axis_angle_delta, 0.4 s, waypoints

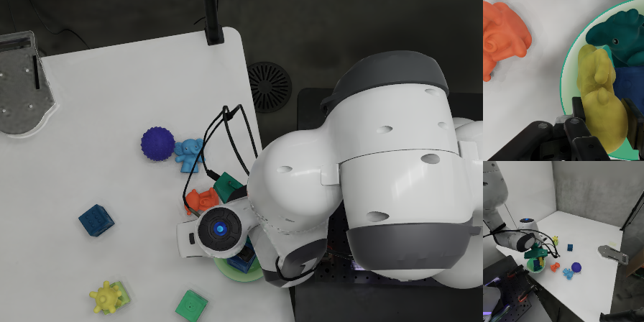R 358 49 116, -1 0 -100, -81 59 0, 34. Camera 327 100 1234, 0 -20 -98, -100 -2 0

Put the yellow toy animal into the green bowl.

position: 0.4 0.3 -0.8; rotation: 0.94 -0.35 -0.03 0.6; gripper: 0.0
